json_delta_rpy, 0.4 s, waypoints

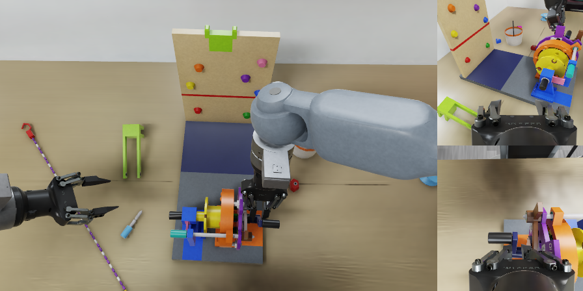R 364 -83 123, -34 5 -94, 6 100 3, 16. L 400 229 185, 33 -70 -63, -92 -38 -6, 59. Camera 152 1 913, 45 0 -90, 0 -100 0

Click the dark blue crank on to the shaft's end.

{"right": {"position": {"x": 5.8, "y": -2.8, "z": 13.6}, "rotation": {"roll": 0.1, "pitch": 0.0, "yaw": 0.2}, "grip": 0.14}, "left": {"position": {"x": 55.0, "y": 1.1, "z": -53.8}, "rotation": {"roll": -6.7, "pitch": -3.9, "yaw": 30.0}, "grip": 0.58}}
